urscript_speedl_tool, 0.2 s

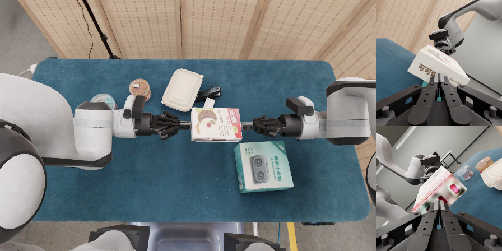R 194 648 258, -100 8 1, 6 71 70, 1. L -4 644 258, 100 6 0, 3 -52 -85, 1. Camera 847, 1 93 37, 100 -1 0

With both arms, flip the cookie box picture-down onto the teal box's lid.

speedl(in_tool([0.004, 0.004, -0.011, 0.01, 0.05, 0.01]), a=5) # right
rq_move(255) # right
speedl(in_tool([0.001, -0.001, 0.007, 0.01, 0.05, 0.00]), a=5) # left
rq_move(255) # left
